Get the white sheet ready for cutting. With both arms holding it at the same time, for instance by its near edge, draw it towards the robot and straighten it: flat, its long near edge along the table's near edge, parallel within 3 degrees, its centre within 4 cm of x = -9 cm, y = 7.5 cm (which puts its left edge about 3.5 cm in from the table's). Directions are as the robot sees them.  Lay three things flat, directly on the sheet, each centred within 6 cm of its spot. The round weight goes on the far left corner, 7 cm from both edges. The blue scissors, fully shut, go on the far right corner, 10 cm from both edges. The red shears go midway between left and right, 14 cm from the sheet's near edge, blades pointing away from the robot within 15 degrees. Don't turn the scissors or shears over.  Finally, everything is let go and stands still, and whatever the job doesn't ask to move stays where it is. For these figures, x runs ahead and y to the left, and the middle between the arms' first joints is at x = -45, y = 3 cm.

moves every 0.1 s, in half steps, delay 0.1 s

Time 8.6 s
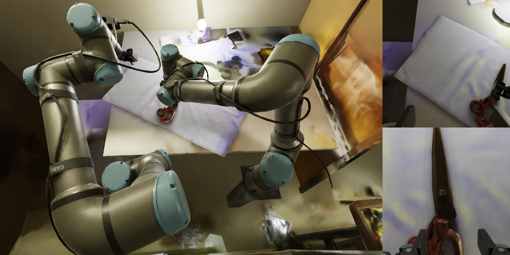C562 R480721413500600500591500459061 L433653406496590543600502507087

R638500535500496500500 L617576567488500499500
R638498535500494502500 L619574569488500497500
R636498535500494500500 L619576569488500497500
R636498535500494500500 L619574569486498499500
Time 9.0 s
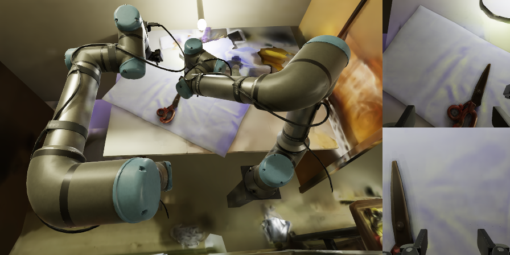C562 R502721418500600500592500462061 L452665416496593536600501506087

R636500535500494500500 L619574569486498499500
R638500535500492502500 L619574569486498499500
R636500535500492502500 L617576567486500497500
R636498535500492500500 L617574567486500497500
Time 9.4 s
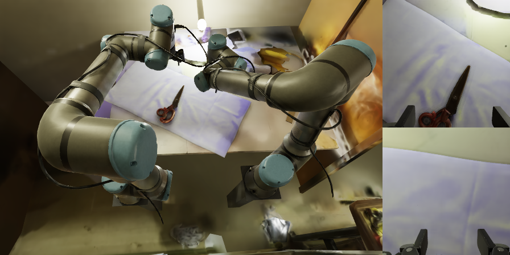C562 R530721426500600500594500467061 L477681430497596527600501507087

R636498535500494500500 L617574567486498497500
R638500535500494500500 L621576567486498499500
R638500535500494500500 L621576567486498499500
R636500535500494500500 L619576567486500499500
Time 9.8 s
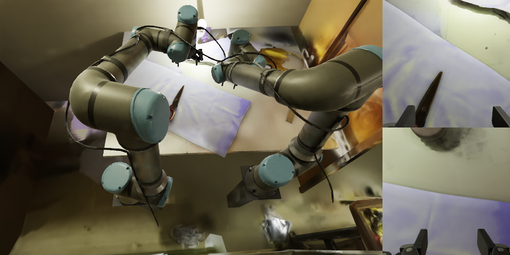C562 R551721432500600500595500470061 L495692441498598519600501508087

R636502535500494500500 L619576567486498497500
R636502535500494500500 L619578567486500497500
R636502535500494500500 L619576567486498497500
R636502537500494500500 L619576567488500499500
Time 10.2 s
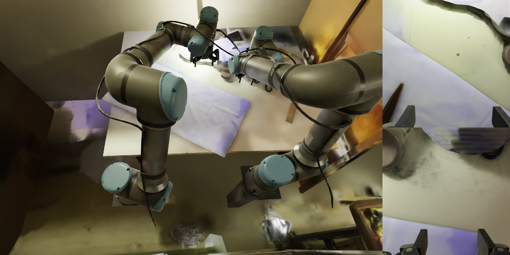C562 R579722439500600500597500474061 L519708455499600509600500509087

R636506535500494500500 L619576567488498499500
R636510535 L621578567490500499500
R626522532500496500500 L615572565490500499500
R615530529 L610568560492500499500
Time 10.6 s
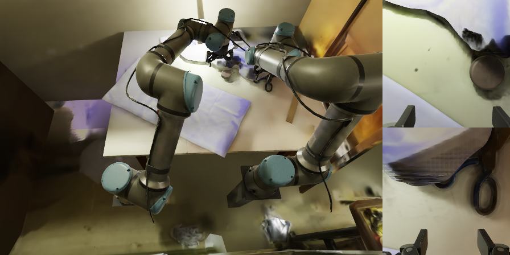C562 R604723445500600500597500477061 L541721468500600502600500509087

R583530522 L583552544
R560524516500498500500 L561538532
R525514508 L527518513
R512506503 L513508507
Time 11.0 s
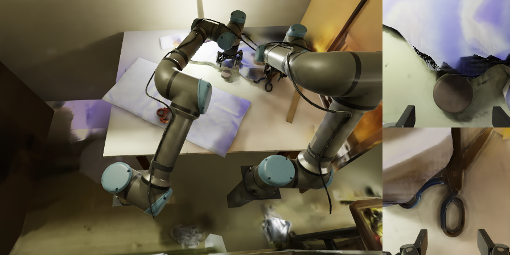C562 R615728448500600500598500478061 L553728474500600500600500510087

L500504498
hold
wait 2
R498524498500498500500
R496548496500494500500
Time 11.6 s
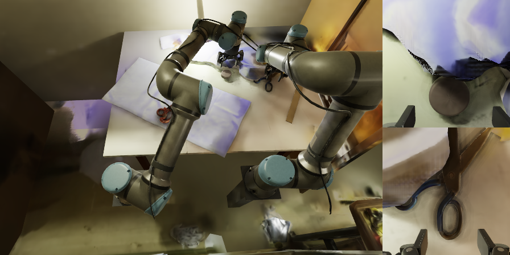C562 R616729449500600500598500479061 L553729474500600500600500510087

R497574494500494500500
R498578496
R500562498
R500542500
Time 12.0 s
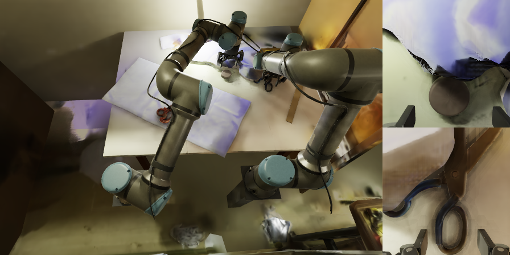C562 R615742448500600500598500481061 L553729474500600500600500510087

R500518500500500500460
R500508498500500500460
R500500498500498500460
R500500498500500500460
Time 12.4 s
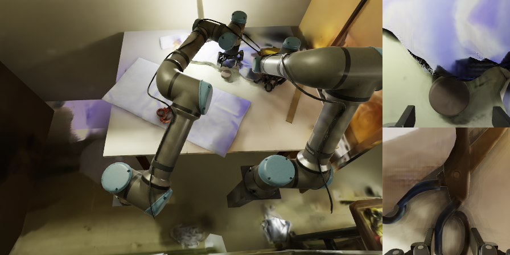C562 R616744448500600500598500481044 L553729474500600500600500510087

R502500478500500500460
R506500457500500500460
R516500436
R525498431
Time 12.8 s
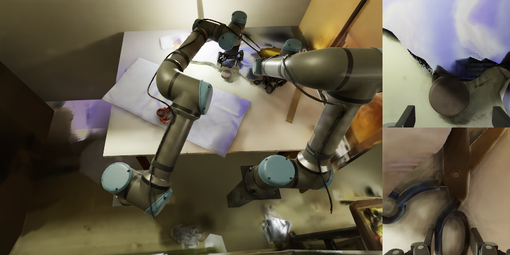C562 R616744442500600500598500482044 L553729474500600500600500510087

R530498437
R531498445
R519498472500500500516
R509498487500500500516
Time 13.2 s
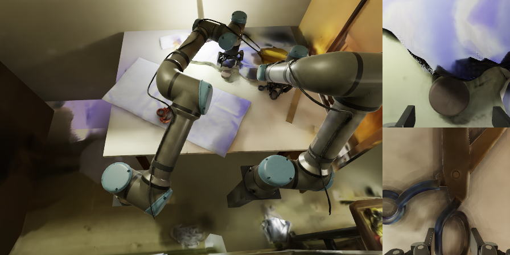C562 R621744433500600500598500482044 L553729474500600500600500510087

R500474502500502500516
R500452504500504500511
R496430539500532500521
R491426573500558500521
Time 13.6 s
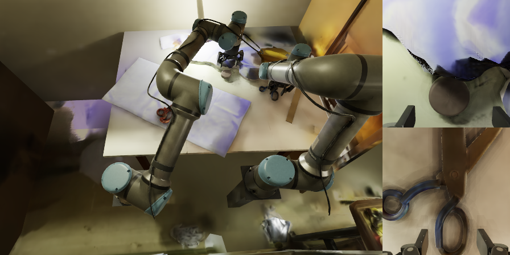C562 R622739433500600500598500479060 L553729474500600500600500510087

R488444584500560500521
R490472567500542500508
R495494535500518500500
R498498516500508500500
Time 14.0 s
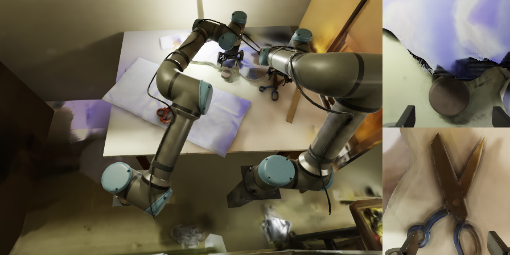C562 R620730446500600500587500450081 L553729474500600500600500510087

hold
hold
R496524500 L497522494
R496548500500498500500 L495546490
R496574498 L495568490
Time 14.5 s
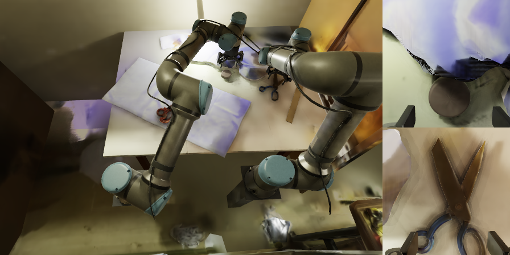C562 R620732447500600500586500449081 L553732474500600500600500510087

R498580498 L498566496
R500562498 L500552500
R500542498 L500542498
R500518498 L500518500
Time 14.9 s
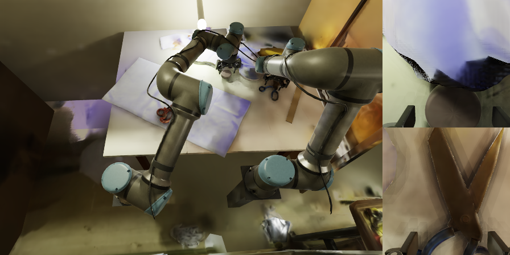C562 R620744447500600500586500449081 L553743473500600500600500510087

R500510498 L500508500
R500498500500498500489 L500500500498500500460
R500496500500498500489 L500500500498500500460
R500492500500498500478 L500498502500500500460
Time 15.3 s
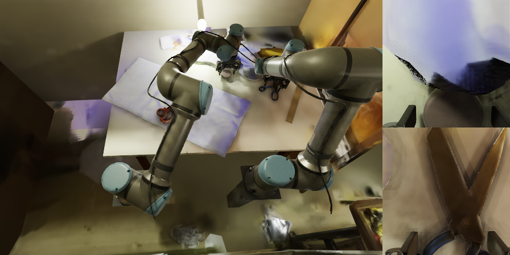C562 R620746447500600500587499450076 L553744473500600500600500509077

R500490500500500500488 L498498502500500500460
R500488502500500500478 L498498502500500500460
R500490502500500500489 L498498500500500500460
R500492502502500500460 L498498502500500500460
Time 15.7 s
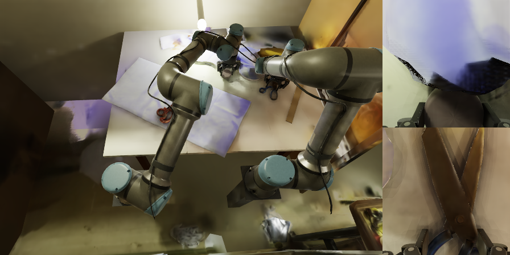C562 R620745446500600499587499450053 L553744473500600499600500509066

R500492502502500500460
R500494502502500500460
R500494500500500500466
R500488502500500500466 L499496488
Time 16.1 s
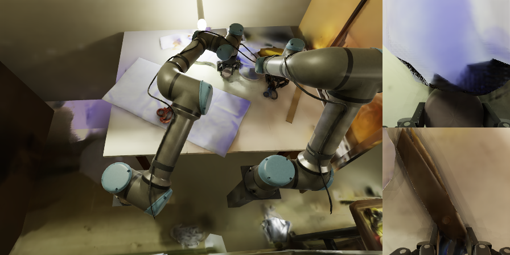C562 R620745446500600500587499450034 L553744473500600499600500509066

R500482502500500500466 L498494476
R500468502 L497476468
R500458500 L499460472
R500452502 L500446484
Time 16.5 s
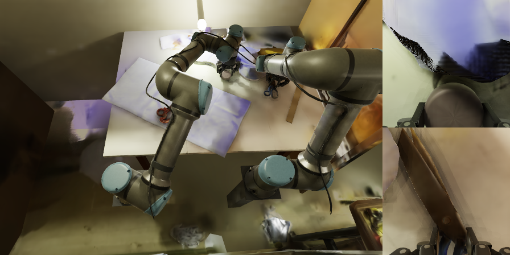C562 R620741446500600499587499450034 L552743469500600499600501509066

R500456502 L501444490
R500472502 L504460496
R500486502 L504476498
L504492500
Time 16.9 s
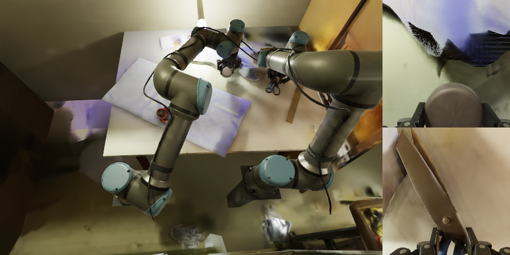C562 R620735446500600499587499450034 L551735468500600499600501509066

L504494500
L502494500
hold
hold
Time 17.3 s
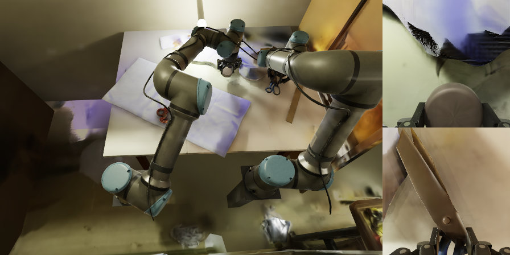C562 R620735447500600499587499450034 L552735468500600499600500509066

hold
hold
R491494495 L482492502
R483490490 L464484505
R466482477 L423470515
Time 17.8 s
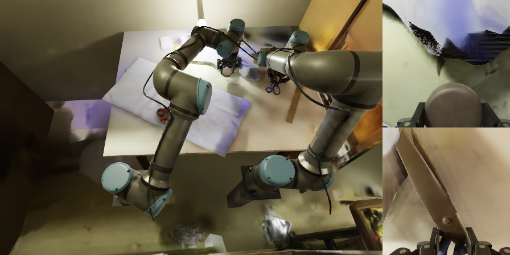C562 R619733446500600500587499450034 L549733467500600499600500509066

R455478468 L396464522
R437476456 L366472525
R425476449 L356482528
R416484444 L348494529
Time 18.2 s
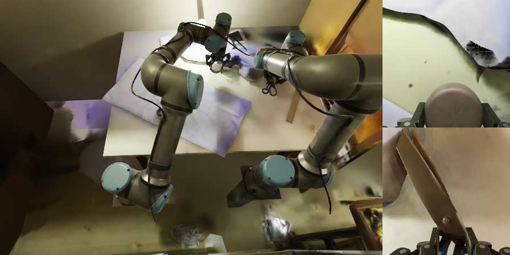C562 R610730440501600500587499450034 L531729471500600499600500509066

R412490442 L348496529
R412498440 L348500527
R412500440 L348500527
R412500442 L348500529
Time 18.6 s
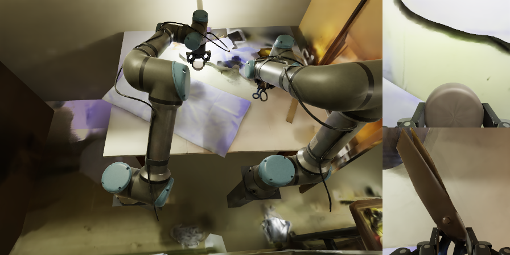C562 R595728430501600500587499450034 L504728476500600499600500509066

R412502442 L348500529
R412500442 L348500529
R412502440 L350500527
R412502440 L350500527
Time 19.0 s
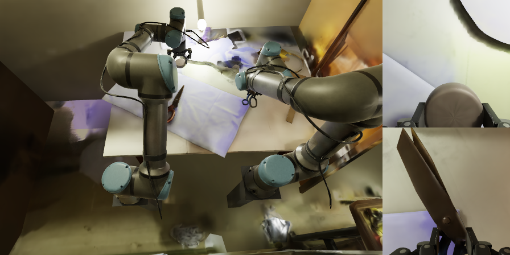C562 R579728419501600500587499450034 L477728480500600499600500509066

R412502440 L350500527
R412504440 L348500527
R412506440 L348500527
R420524445 L348500527
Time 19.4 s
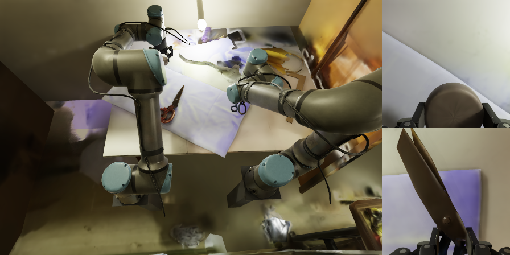C562 R563728409501600500587499450034 L450728485500600499600500509066

R431538452 L348504527
R455554468 L360528524
R474558480 L374550522
R493550493 L423568513
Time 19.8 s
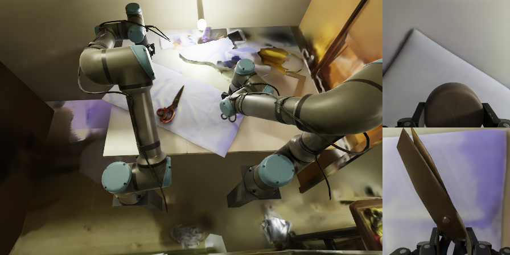C562 R552734402500600500587500450034 L424729490500600500600500509066

R498538496 L459568508
R502524498 L492556501
R502520498 L494542499
R502512498 L498522498
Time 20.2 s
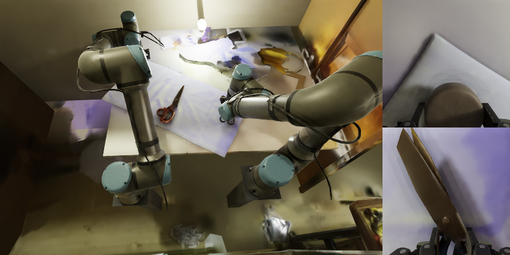C562 R551741401500600500587500450034 L417740491500600500600500509066

R502510498 L498514498
R502504498500500500521 L498508498500500500521
R502504498500500500521 L496506500500500500521
R502502498500500500521 L498506500500500500521
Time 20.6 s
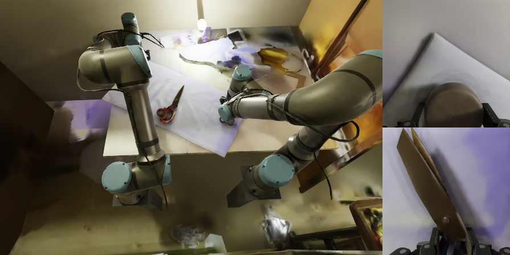C562 R551741401500600500587500450037 L417741491500600500600500509070

R500502498500500500515 L498504500500500500513
hold
hold
hold
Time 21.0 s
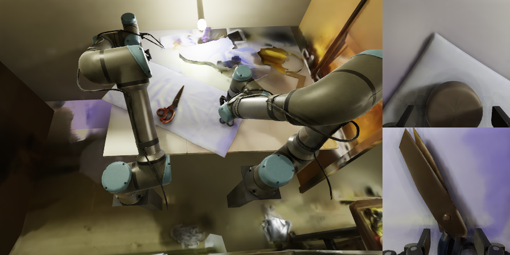C562 R551742401500600500587500450055 L416742491500600500600500509087

hold
R500482500 L500480500
R500464500 L498460500
R522436504 L473434491500518500500
R547422508 L446418485500534500500
R592444515500496500489 L417442474500560500460
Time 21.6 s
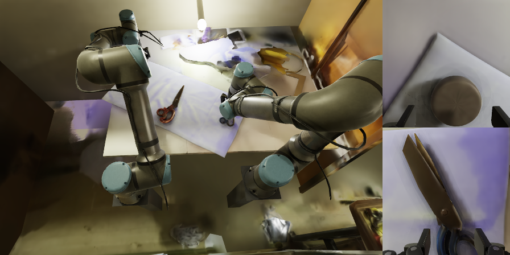C562 R553735401501600500587499450055 L414735490500600499600500503087

R619476521500494500489 L407474469500572500460
R608534518500494500489 L413528470502572500460
R576566513 L429556477502560500477
R532574503 L463564490502532500493
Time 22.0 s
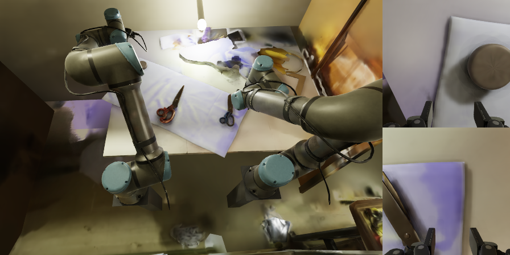C562 R571733404500600500588500453044 L398733485500600499593500462048

R516556500 L485556495500512500500
R502526500 L500530500
R502512500 L502514500
hold
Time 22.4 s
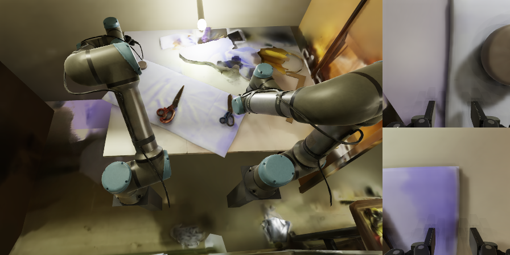C562 R574742404500600500588500453044 L395742484500600500589500454045

hold
R500502500 L502500500
R500504500 L500502500
R500506500 L500504500
R502506500 L500506500
R502506500 L500506500
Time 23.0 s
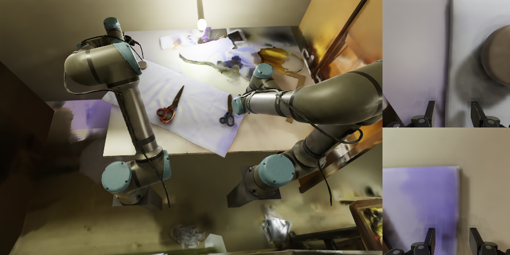C562 R574742404500600500588500453044 L395742484500600500589500454045

R500506500 L500508500
R500506500 L500506500
R500506500 L500506500
R500506500 L500506500
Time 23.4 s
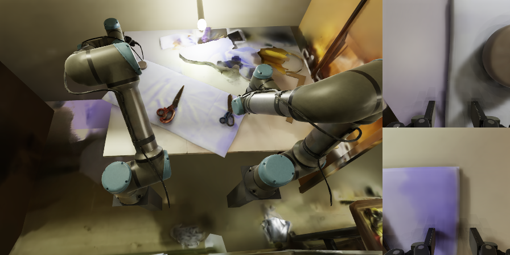C562 R574743404500600500588500453044 L395743484500600500589500454045

R500506500 L500506500
R500506500 L500506498
R500500500 L500500500
R500500500
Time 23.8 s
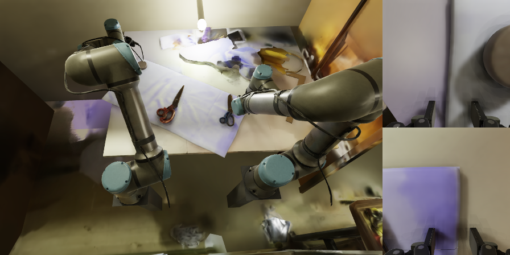C562 R574744404500600500588500453044 L395744484500600500589500454045

hold
hold
hold
R500500500500500500460 L500500500500500500460
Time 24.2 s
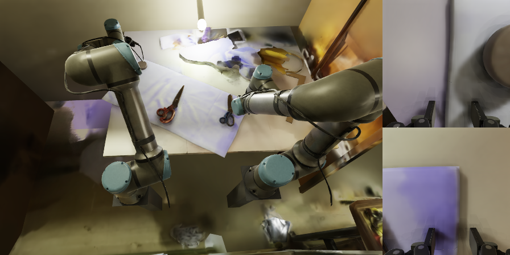C562 R574744404500600500588500453044 L395744484500600500589500454045

R500498500500500500460 L500498500500500500460
R500498500500500500460 L500498500500500500460
R502498498500500500473 L498498500500500500475
R498498500500500500488 L502500498500500500490
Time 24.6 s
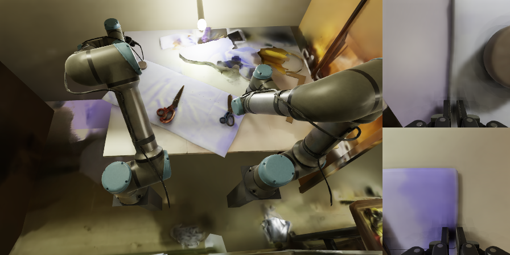C562 R575744404501600500588499453010 L395744484500600500589500454009

R500496498500500502490 L504500498500500500492
R504496502500496502491 L498496482500496500492
R509492507500494502490 L497492466500494498492
R515494513500490500490 L490492443500490498492
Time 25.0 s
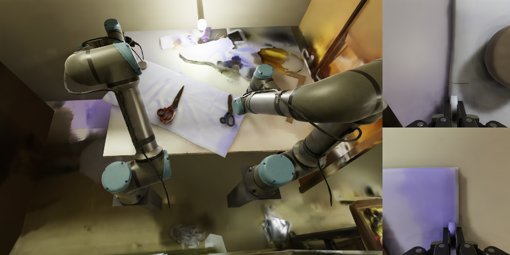C562 R575743404500600500589500454009 L394744483500600500589500455009

R518496516500488500490 L490496435500488498492
R522498520500484500490 L488498419500484500492
R522498522500482500490 L487498411500482500492
R523500526500480500490 L488498399500480500492
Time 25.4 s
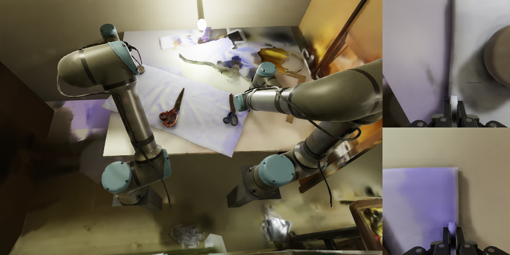C562 R579743407501600500592499461009 L392743470500600500593500462009

R521500526500480500490 L488498393500480500492
R519500528500480502490 L491498386500480500492
R519498528500478502490 L493498382500478500492
R515500529500478502490 L494498380500478500492
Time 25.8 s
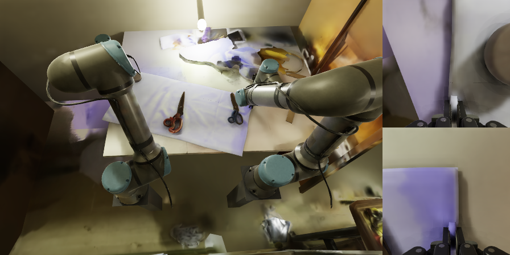C562 R584743413500600500597500475009 L390743448500600500597500476009

R513500527500478500490 L496498378500478500492
R508500525500480500490 L498498380500478498492
R508500525500478500490 L503498381500478498492
R504500524500480500490 L505498389500480498492
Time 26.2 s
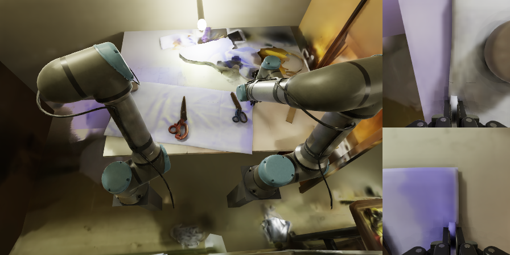C562 R586743417501600500599499487009 L389743429500600500599500488009

R502500524500480500490 L506498395500482500492
R500500520500484502491 L507498407502484500492
R500500518500484502491 L508500413502484500492
R497500512498488502491 L507500431502488500492
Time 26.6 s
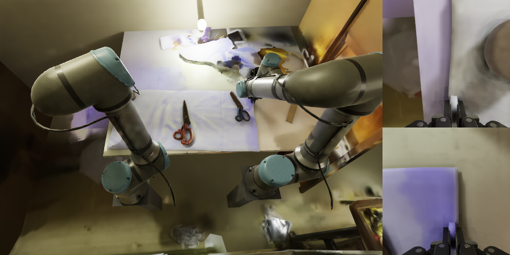C562 R587743421500600501600500499009 L390743408500600500600500500009

R497500510498490500490 L507500443500490500492
R497500506 L505498467
L503498486
hold
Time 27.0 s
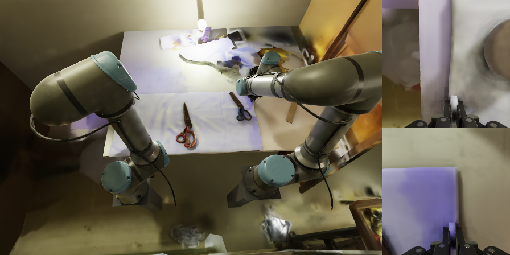C562 R587743423501600500600499504009 L391743401500600500600500504009

hold
hold
R498500500500500500526 L502498498500500498528
R498498500500500500526 L502498498500500498528
R498476500500500500526 L502476500500500500528
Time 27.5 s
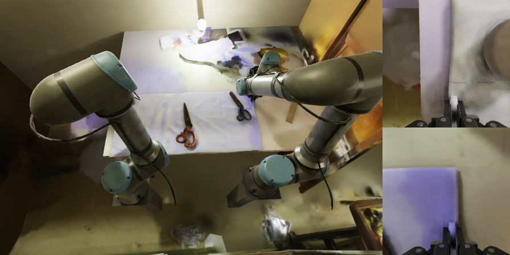C562 R587742423501600500600499504014 L391743401500600500600500504015

R498454500500500500516 L498452502500500502514
R507408493 L491408493
R515378485 L484380483
R533362471 L469364467
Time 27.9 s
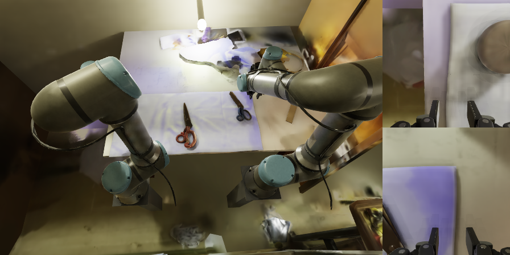C562 R587732422501600499600499504036 L390732400500600499600500504036

R544370462 L458370456
R545404464 L460404458
R533430471 L469432467
R517468486 L486470483
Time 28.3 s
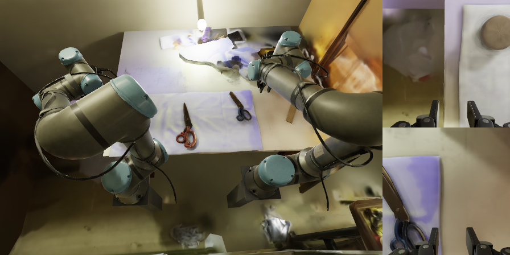C562 R594711416501600500600499504036 L384711394500600500600500504036

R507486493 L493486493
hold
hold
hold
